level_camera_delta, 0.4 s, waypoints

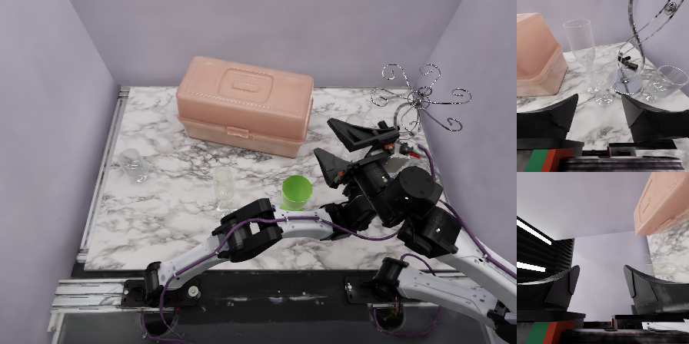R 152 536 387, -40 -4 92, -12 99 -1, 91. L 304 827 478, 24 7 97, 97 3 -24, 91. Camera 955, 1 87 50, 100 -2 0

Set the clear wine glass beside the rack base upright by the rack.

L505488502501502499500
